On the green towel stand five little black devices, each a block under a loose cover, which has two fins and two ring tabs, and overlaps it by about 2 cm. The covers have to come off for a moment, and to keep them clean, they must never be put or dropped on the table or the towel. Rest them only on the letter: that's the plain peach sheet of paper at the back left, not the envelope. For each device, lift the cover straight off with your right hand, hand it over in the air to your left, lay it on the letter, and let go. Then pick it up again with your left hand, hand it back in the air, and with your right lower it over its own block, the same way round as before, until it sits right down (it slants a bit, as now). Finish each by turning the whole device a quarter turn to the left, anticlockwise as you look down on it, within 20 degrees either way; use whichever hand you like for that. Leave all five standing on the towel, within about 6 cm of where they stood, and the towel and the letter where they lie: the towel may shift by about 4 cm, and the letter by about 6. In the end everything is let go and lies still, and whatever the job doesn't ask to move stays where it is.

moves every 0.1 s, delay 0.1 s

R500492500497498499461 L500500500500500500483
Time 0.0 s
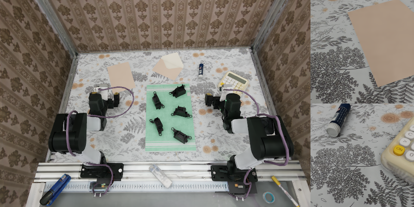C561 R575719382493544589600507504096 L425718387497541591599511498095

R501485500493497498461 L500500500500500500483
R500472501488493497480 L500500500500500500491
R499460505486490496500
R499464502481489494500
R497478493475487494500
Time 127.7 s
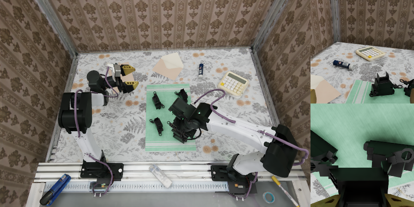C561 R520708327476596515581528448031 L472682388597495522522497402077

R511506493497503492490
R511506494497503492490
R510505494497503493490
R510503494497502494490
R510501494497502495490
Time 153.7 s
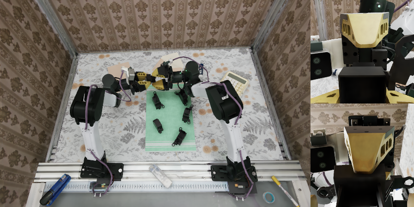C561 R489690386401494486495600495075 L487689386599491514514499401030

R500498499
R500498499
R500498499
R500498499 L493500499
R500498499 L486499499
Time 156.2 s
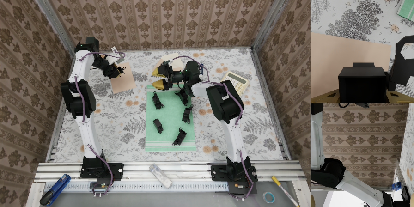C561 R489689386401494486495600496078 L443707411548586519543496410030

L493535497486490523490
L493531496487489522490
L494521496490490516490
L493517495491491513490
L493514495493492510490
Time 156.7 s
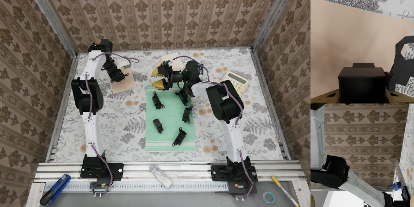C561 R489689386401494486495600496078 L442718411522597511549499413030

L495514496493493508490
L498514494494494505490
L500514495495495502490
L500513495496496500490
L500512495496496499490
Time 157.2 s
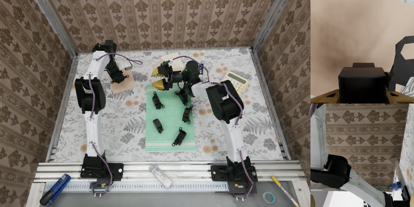C561 R489689386401494486495600496078 L440722411510599509553502415030

L501514495496496498490
L502514497497496498490
L502513497497497498490
L502511498497497498490
L503509498498497498490
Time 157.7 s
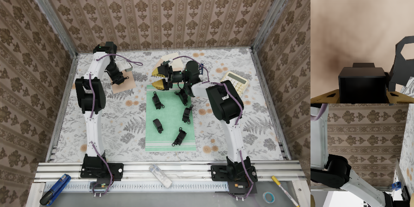C561 R489689386401494486495600496078 L440724411509599507553501415030

L503509498497497497490
L503509497497497497490
L503508497497497497490
L503507498497497497490
L503506498498498498490
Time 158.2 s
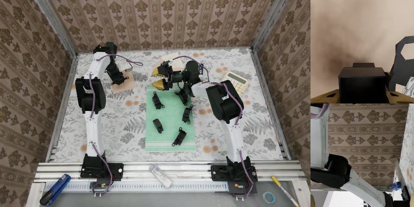C561 R489689386401494486495600496078 L440725411509599507554501416030

L503503498
L502500499
L502499500
L501498500
hold
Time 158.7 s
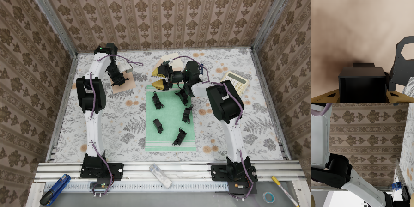C561 R489689386401494486495600496078 L440727410510599505556499417030

hold
L499498500
L500498500
L500498500
L499498500
L499498500
hold
L499498500500500500530
L499498500500500500530
L500498500500500500525
L500497501
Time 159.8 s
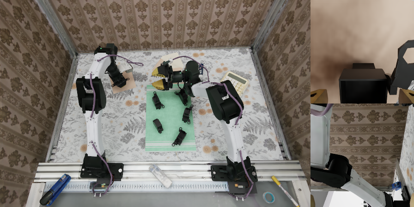C561 R489689386401494486495600496078 L440727410511599505555498417058

L500497501
L500497501
L500498501
L500498501
L500498501
L500497501
L500498501
hold
L500501498
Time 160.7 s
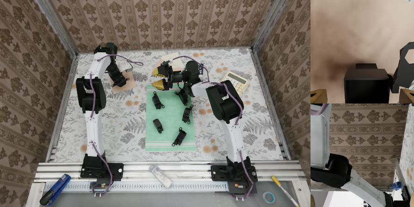C561 R489689386401494486495600496078 L440726411511599506555499417059

L500502497
L500502498
L500502499
L500502499
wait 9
L500501500500500500460
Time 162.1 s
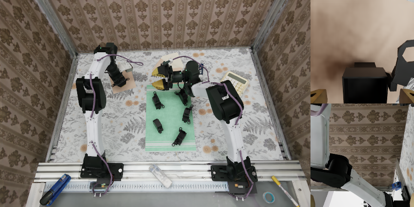C561 R489689386401494486495600496078 L440726410511599506555499417059

L500501499500500500460
L500501499500500500460
L500501500500500500470
L500501499500500500470
L500501500500500500470
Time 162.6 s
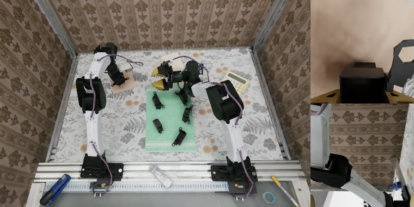C561 R489689386401494486495600496078 L440726410511599506555499417031

L498496500500500499490
L497490500501500498490
L499476500503502491490
L501461500506504485490
L503446499509505478490
L506431500513507475490
L511420499516508473490
L517416496517509473490
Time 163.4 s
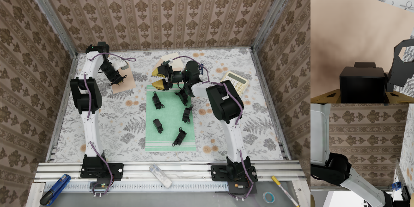C561 R489689386401494486495600496078 L439720410530595507554490416031

L523421492517509472490
L526426489517509472490
L529435484517509471490
L530443481517508471490
L531452483518508471490
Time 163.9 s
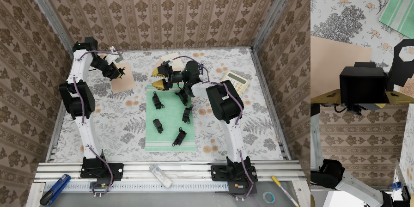C561 R489689386401494486495600496078 L446700405559579515544483412031

L531455487521508471490
L532459490523508471490
L532462490523507471490
L531463490524507471490
L530463490524507470490
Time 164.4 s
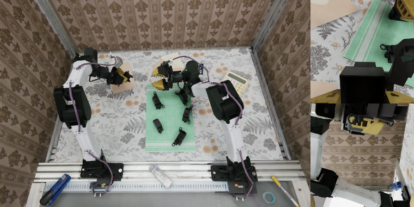C561 R489689386401494486495600496078 L457696395582554517533479408031

L529462491524506470490
L531461490524507470490
L531459489524507470490
L530456489526508470490
L528455488524507472490
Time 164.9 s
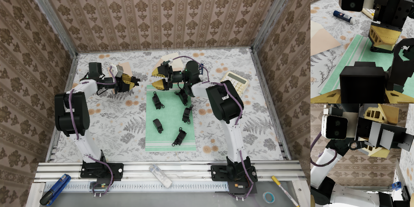C561 R489689386401494486495600496078 L467697389595523521526480405031

L529457482523508472490
L534463478521508476490
L538473475519508480490
L534480473515507483490
L533481475514506486490
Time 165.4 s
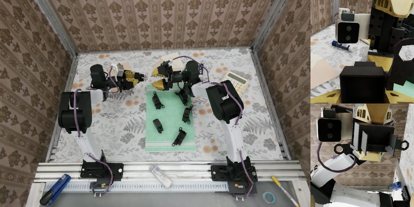C561 R489689386401494486495600496078 L473692390598504520521487403031

L529479481514504490490
L523478490513501493490
L514479499511498495490
L509485505509495496490
L508489507506495497490
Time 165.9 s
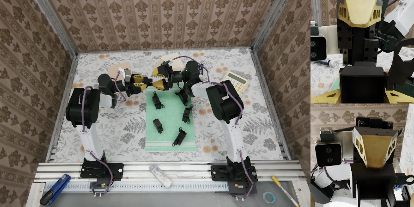C561 R489689386401494486495600496078 L483691383599495511511492401031

L509492508505495497490
L509493508505495497490
L507494509505495497490
L506493509506495498490
L503490509506495498490
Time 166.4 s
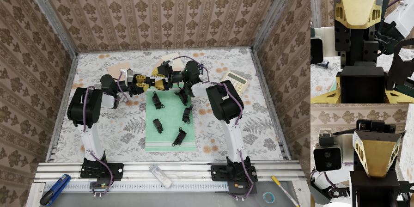C561 R489689386401494486495600496078 L486691383599494511511492401031

L502489508506495498490
L502490508506495498490
L502490508506496498490
L502490508506496498490
L502490507506496498490
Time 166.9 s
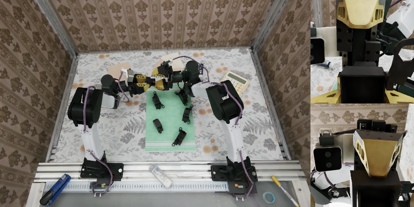C561 R489689386401494486495600496078 L486691384599494513512492401030

L501490506506497498490
L500492504505498499490
L500495502504499499490
L500498500
hold
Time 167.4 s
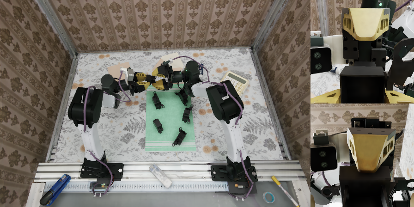C561 R489689386401494486495600496078 L486689385598492516516497401031

hold
hold
hold
hold
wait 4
R500500500500500500460
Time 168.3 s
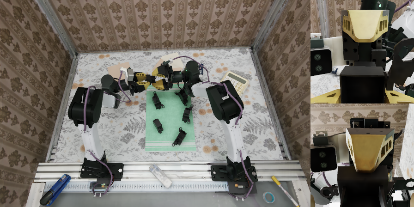C561 R489689386401494486495600496078 L486689385598491516516498401031

R500500500500500500460
R500500500500500500460
R500500500500500500461
R500500500500500500469
R500500500500500500470
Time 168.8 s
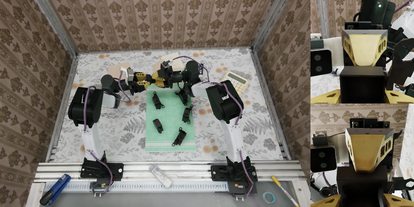C561 R489689386401494486495600496031 L486688385598491516516498401031

R500500500500500500470
L500500500499501501540
L500500500499501501540
L500501500499501501540
L500500499499501500511
L500500499500501500505
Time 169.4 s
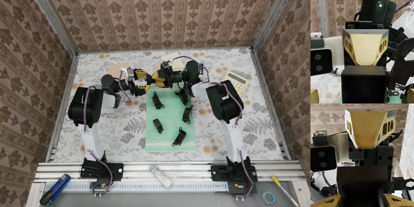C561 R489689386401494486495600496031 L486689386598491516516497401073

hold
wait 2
L493500500
L486499500500499500500
R499500498499500498490 L472498500500497500500
R498500496498501497490 L460497501500495500500
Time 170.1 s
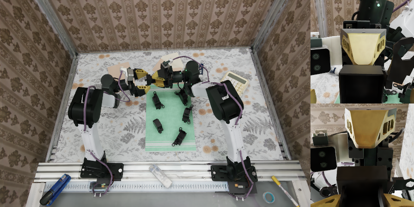C561 R489689386401494486495600496031 L485689385599492515515497401077

R498500496498501496490 L464498500500496500500
R499496495497504493490 L464499499498495500500
R499489494497506490490 L464499499496494499500
R499483491497508488490 L460500501495492499500
R499480487498509486490 L455499505496489499500
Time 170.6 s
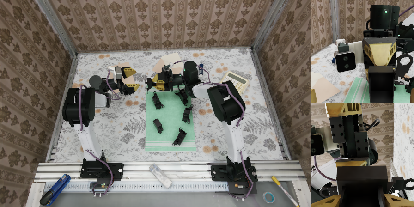C561 R489695385401502490503599487031 L471688389597492523522496403077

R500485483496510484490 L455499507498488500500
R501493483495508485490 L464499504499490500500
R502498480493509482490 L470499503500491500500
R503500477492511480490 L472499503500492500500
R504499472491512478490 L479499501500494500500
